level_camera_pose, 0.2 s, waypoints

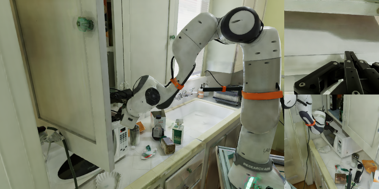R -150 391 788, -56 58 58, 71 -1 70, 0. Camera 684, 0 30 95, 100 0 0
R463598447444558558571499570000

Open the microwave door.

R460603448442557558571500570000
